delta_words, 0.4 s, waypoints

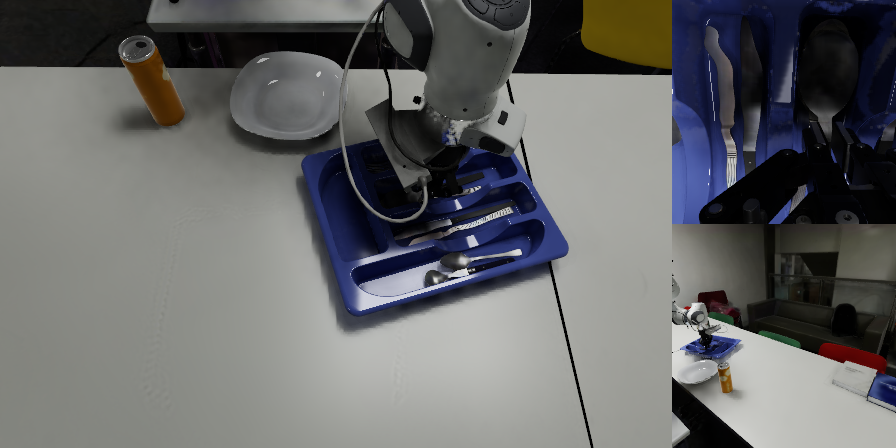R 149 603 376, -1 100 -1, -34 0 94, 12. Camera 627, 0 89 46, 100 0 0

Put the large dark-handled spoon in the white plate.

R left 1 up 58 away 3 tipaway 1 close 12
